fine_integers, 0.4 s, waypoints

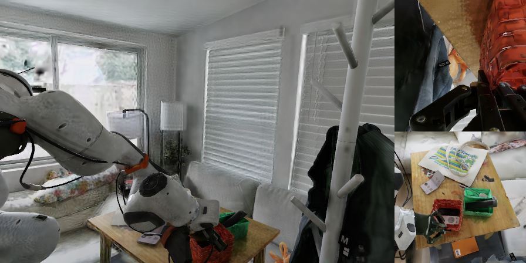R 523 -208 69, 71 -2 -70, 16 98 14, 5. Camera -9 -703 519, 63 76 -14, 77 -63 4
52330,-20824,6947,2594,23390,816,529

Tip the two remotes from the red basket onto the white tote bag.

52502,-20801,8478,2588,23339,876,0
